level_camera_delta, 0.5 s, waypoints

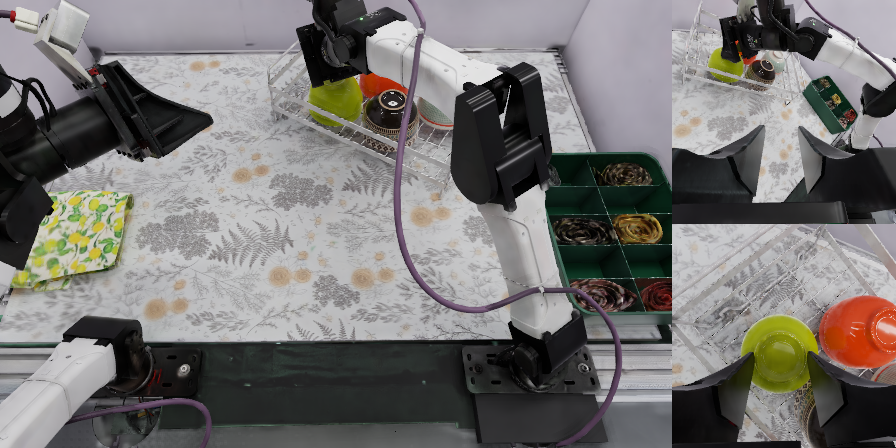R -8 568 666, -20 65 73, 94 -8 32, 57. L -171 376 368, 69 12 71, 65 -53 -54, 37. Camera 706, 0 87 50, 100 0 0

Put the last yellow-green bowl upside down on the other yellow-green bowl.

R500505501499500504517 L500500500500500500501
